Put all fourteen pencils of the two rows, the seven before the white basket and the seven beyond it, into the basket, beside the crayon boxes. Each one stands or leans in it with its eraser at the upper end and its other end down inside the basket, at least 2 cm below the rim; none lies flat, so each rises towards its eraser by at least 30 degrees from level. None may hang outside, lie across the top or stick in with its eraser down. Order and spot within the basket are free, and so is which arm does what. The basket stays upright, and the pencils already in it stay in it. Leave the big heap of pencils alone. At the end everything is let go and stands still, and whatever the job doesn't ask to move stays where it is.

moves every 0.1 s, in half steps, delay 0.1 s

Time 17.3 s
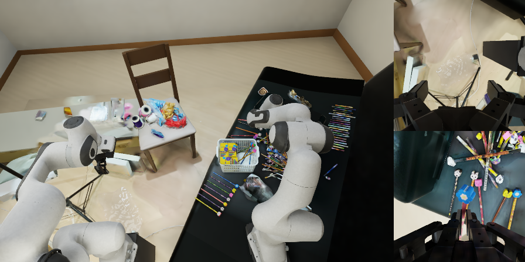C556 R589794462502597525479524405006e583669353 L385738362502600498506498400085e394651245

R443428396477498477494
R435440393477498477494
R432448392475498478494
R434456396478498479494
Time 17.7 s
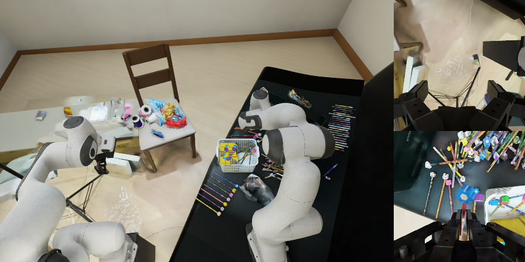C556 R575781441517598508485510402006e573656338 L385738362502600498506498400085e394651245

R437456403479498481494
R454468428485498485494
R468478451490500491494
R492492482
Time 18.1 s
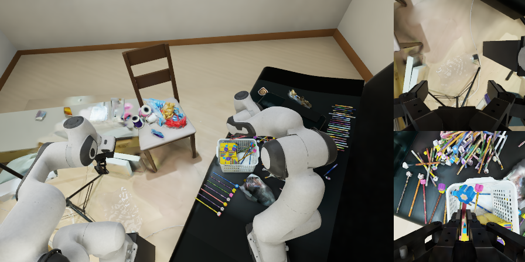C556 R564774426527596497488500401006e569651329 L385738362502600498506498400085e394651245

R501498493
hold
hold
hold
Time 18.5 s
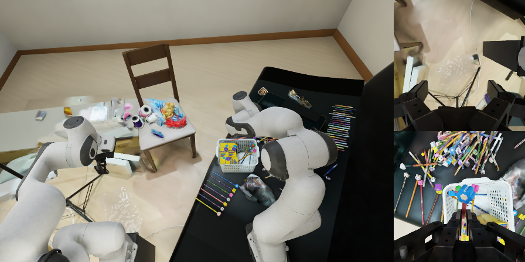C556 R565774425528596496487500401006e568650329 L385738362502600498506498400085e394651245

hold
R507496497496500491494
R515492494495498483494
R527484493488496466494
R534478494484496457494
R538500493480496448494
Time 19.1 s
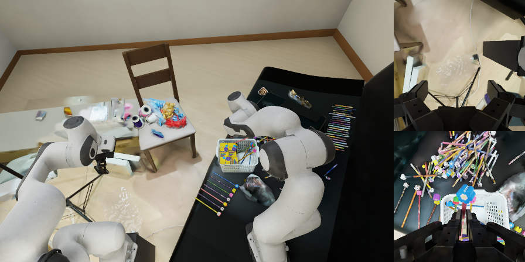C556 R570771423547587490489494401006e566653332 L385738362502600498506498400085e394651245

R533526495481494450494
R511582495489498468494
R490614502497500488494
R483624505
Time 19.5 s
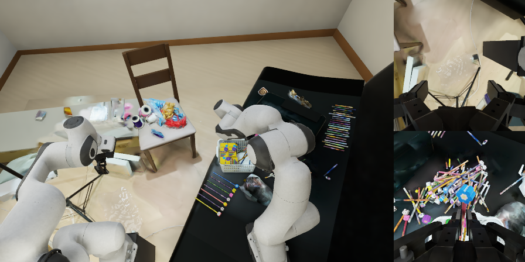C556 R573785421566573484490488401006e559661343 L385738362502600498506498400085e394651245

R484618503
R483594505
R486572504
R493540505
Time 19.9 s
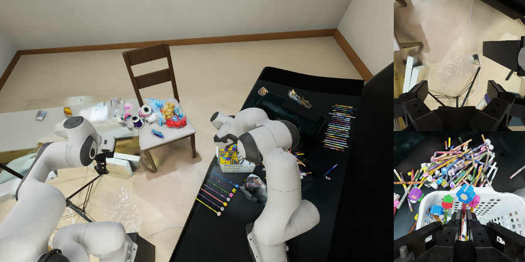C556 R570805421567573484490488401006e554671353 L385738362502600498506498400085e394651245

R495528504
R497518503500500500514
R496514502500500500512
R498506501502500499512
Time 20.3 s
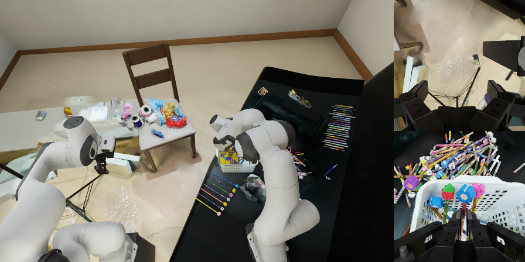C556 R569810421566573484490487401015e553674355 L385738362502600498506498400085e394651245

hold
hold
hold
hold
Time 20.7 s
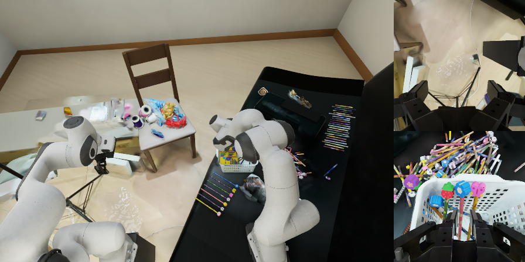C556 R569810422567573484490488401019e553674355 L385738362502600498506498400085e394651245

R486486504
R472472505
R483436520502502504500
R501412534504504509500
R540438574510508524500
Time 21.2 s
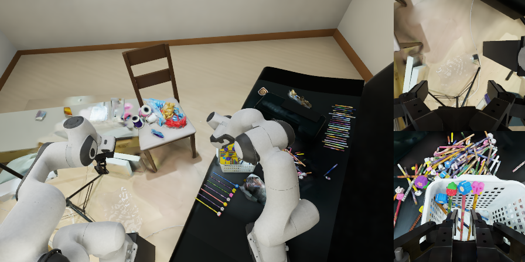C556 R566799426565575486489491401019e555672354 L385738362502600498506498400085e394651245

R560482601517512534500
R567522617518512538500
R561522613517510536500
R548514614519510535500
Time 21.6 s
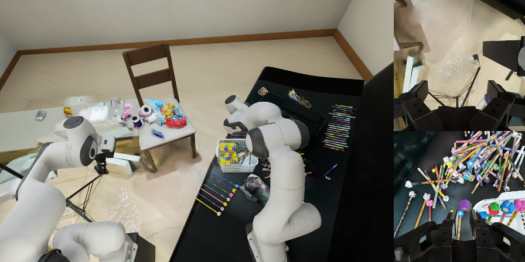C556 R579798448543590493482501402019e566672357 L385738362502600498506498400085e394651245

R550514613520512537500
R558536610522514541500
R554552607524514546500
R544574594527514549500
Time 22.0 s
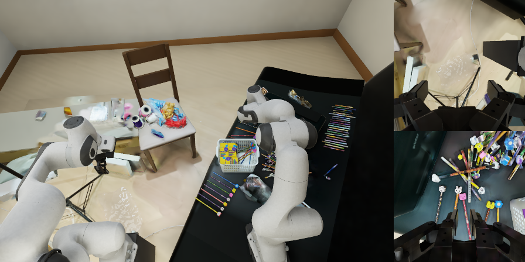C556 R591804471516599506470510405019e580683364 L385738362502600498506498400085e394651245

R537590582529514553500
R524602557527512549500
R516604543526512546500
R504574524518508532500
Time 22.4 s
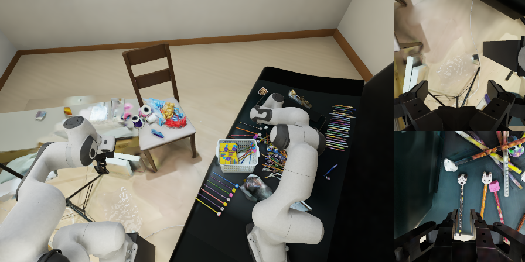C556 R598824482485596525456515412019e597700369 L385738362502600498506498400085e394651245

R498548516514506522500
R495512509505502511500
R494498507
R499494503
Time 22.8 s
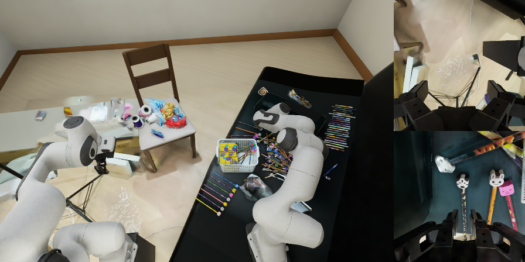C556 R598831484476592530452516413019e604710370 L385738362502600498506498400085e394651245

R499496503
hold
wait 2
R503514503500498500500
R504530505500494500500
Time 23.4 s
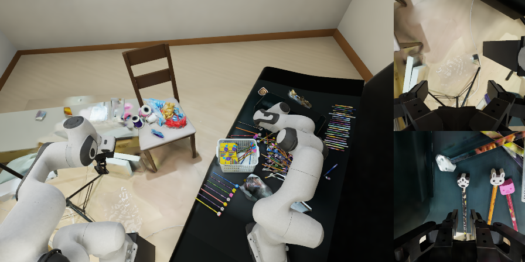C556 R598831484476592530453516413019e604711370 L385738362502600498506498400085e394651245

R507548506502494499500
R508552508
R505536507
R503520507
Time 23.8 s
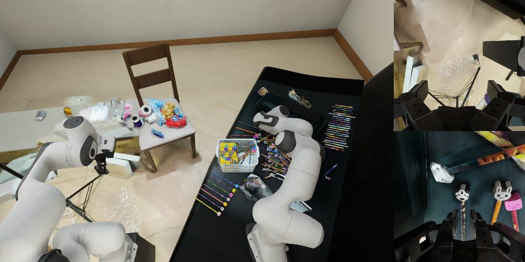C556 R599840485475592530455516412019e604718371 L385738362502600498506498400085e394651245

R502508506
R502506504
R501506502500498500481
R501506502499498498481
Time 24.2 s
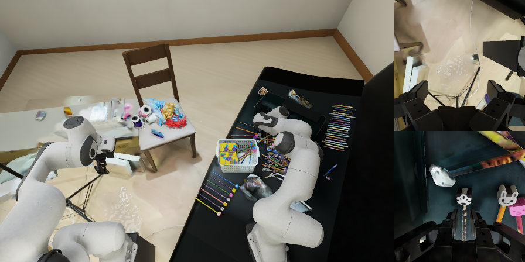C556 R599841485475592530455516412015e604720371 L385738362502600498506498400085e394651245

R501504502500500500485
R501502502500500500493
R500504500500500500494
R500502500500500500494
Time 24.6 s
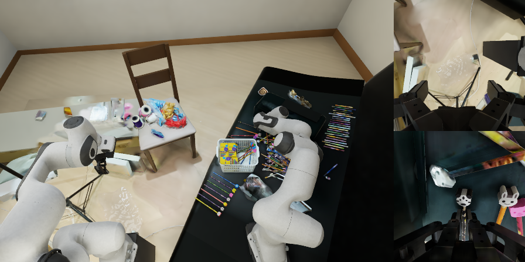C556 R599841485475592529456516412006e604717371 L385738362502600498506498400085e394651245

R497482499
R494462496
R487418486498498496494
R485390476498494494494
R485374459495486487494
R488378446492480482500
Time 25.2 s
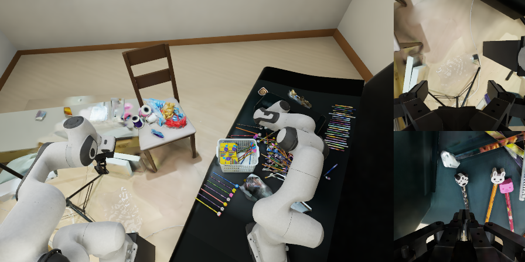C556 R597821482477594527461517409001e602701367 L385738362502600498506498400085e394651245

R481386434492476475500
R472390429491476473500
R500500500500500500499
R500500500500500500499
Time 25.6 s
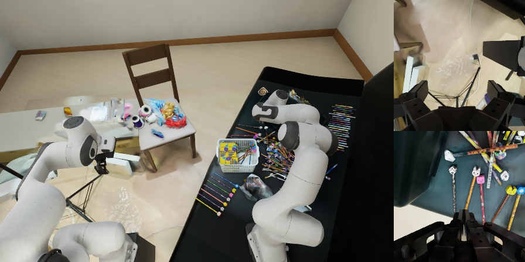C556 R591801473487597521474517405001e597682361 L385738362502600498506498400085e394651245

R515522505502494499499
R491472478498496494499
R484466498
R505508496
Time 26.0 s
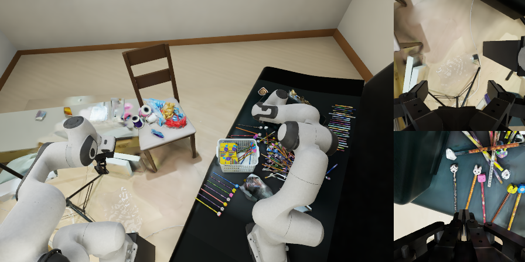C556 R592802474486597521477517404001e596682361 L385738362502600498506498400085e394651245

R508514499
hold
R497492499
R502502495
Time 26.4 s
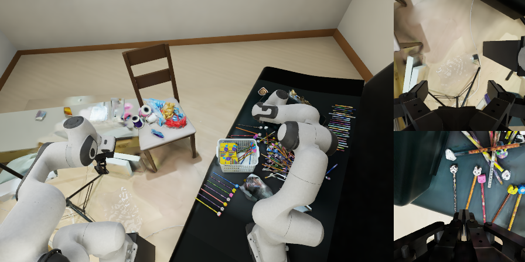C556 R593803474486597521477517404001e597682361 L385738362502600498506498400085e394651245

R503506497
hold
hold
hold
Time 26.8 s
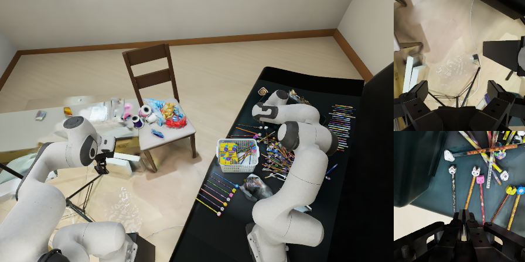C556 R593803473486597521477517404001e597682361 L385738362502600498506498400085e394651245

hold
hold
R505516511499500498517
R507530521499500498517
R511564541498500496514
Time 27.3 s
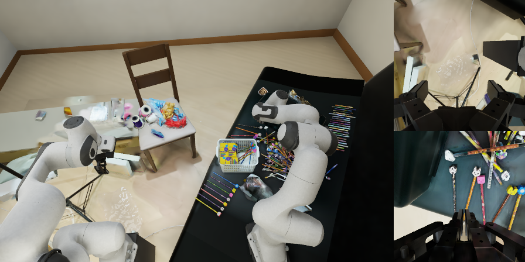C556 R594806475487597521477517404012e596687364 L385738362502600498506498400085e394651245

R514584553496502495506
R517598551496502495500
R516598543
R513570525
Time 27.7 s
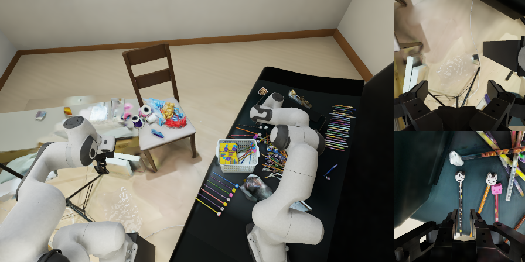C556 R596825484489598519476516404018e595703371 L385738362502600498506498400085e394651245

R511546515498500496500
R503512507
R500498504
hold
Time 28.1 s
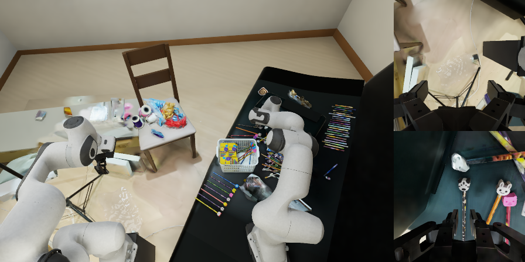C556 R597831486490598518477516404018e595711373 L385738362502600498506498400085e394651245

R503500497
hold
hold
hold
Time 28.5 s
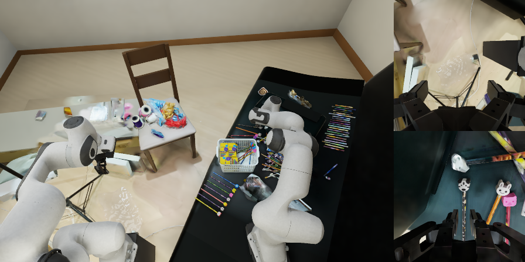C556 R597831485490598518477515404018e594711373 L385738362502600498506498400085e394651245

hold
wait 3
R503516503
R504532505
R506550508
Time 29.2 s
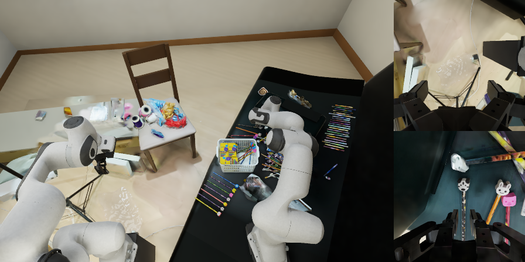C556 R598833485490598518476515404018e594714373 L385738362502600498506498400085e394651245

R507554510
R504536509
R503520507
R500506504
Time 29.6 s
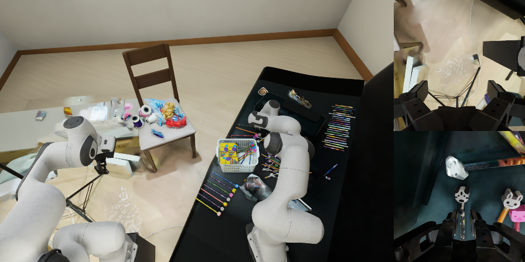C556 R599841486490598518476516404018e594721374 L385738362502600498506498400085e394651245

R502506504
R501508502501500502482
R501506502501500502482
R499504503501500502485
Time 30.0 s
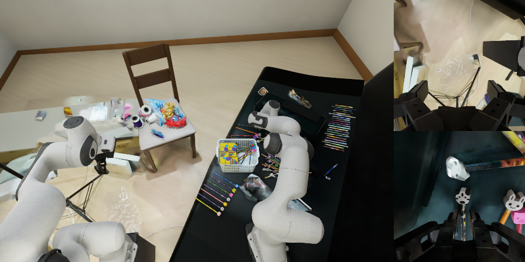C556 R599842487490598518476515404007e594722374 L385738362502600498506498400085e394651245

R499504503500500500493
R499504503500500500494
R499504503500500500494
R498504501
R498504501
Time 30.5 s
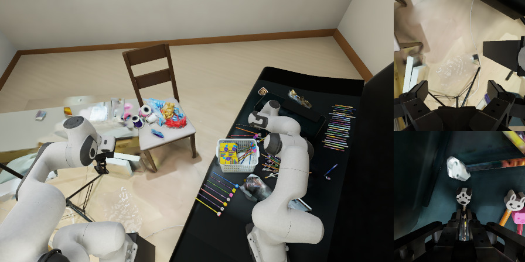C556 R599842487490598518476516404006e594723374 L385738362502600498506498400085e394651245

R498504501
hold
R497480497
R492456492
R489406479
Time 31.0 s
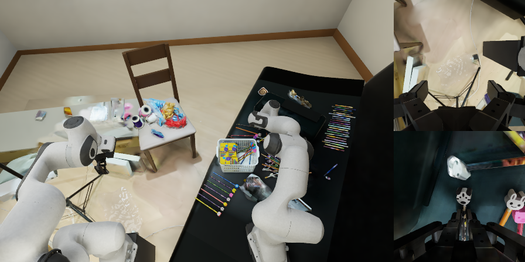C556 R598839487490598519476516404006e594716373 L385738362502600498506498400085e394651245

R487372464
R489360444499496498495
R486368432499494498495
R474384418497488493500
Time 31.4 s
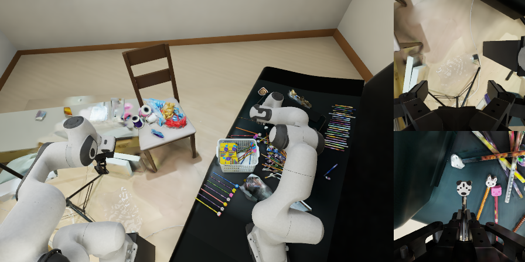C556 R596813478491598518478516404004e593692367 L385738362502600498506498400085e394651245

R461392408496482486496
R438414396492472477495
R424432389492464471494
R417450387491460469494
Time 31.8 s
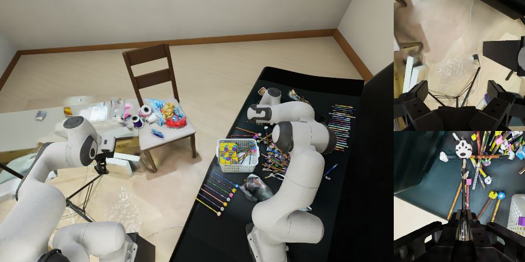C556 R584794459502599513501513401006e585669353 L385738362502600498506498400085e394651245

R418452389493460468494
R427452394493462468494
R428452398493464468494
R448464424494474476494
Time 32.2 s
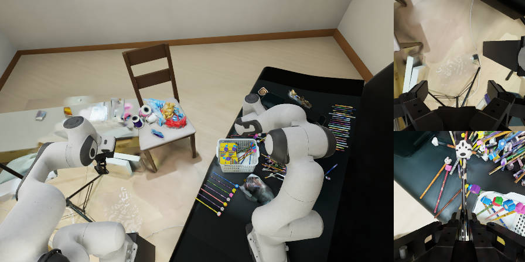C556 R567785438520597510532504405006e575656340 L385738362502600498506498400085e394651245

R469476448497484484494
R496490480499492494494
R503498492
hold
